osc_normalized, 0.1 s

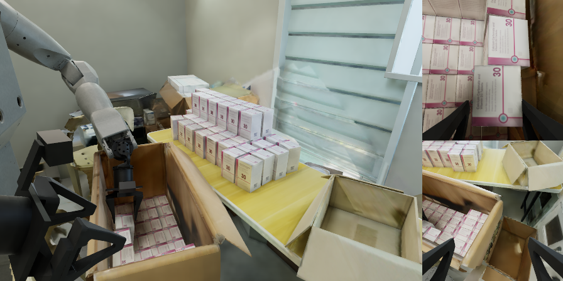R 350 -405 220, 76 37 -53, 44 -90 -1, 89. L 349 -38 -69, -7 -57 -82, -98 -10 16, 57. Camera 407 -699 457, 28 87 -40, 95 -30 0

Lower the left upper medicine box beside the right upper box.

[0.000, 0.000, 0.000, 0.000, 0.000, 0.000, -0.98, 0.012, 0.027, 0.047, 0.000, -0.005, 0.000, -0.27]
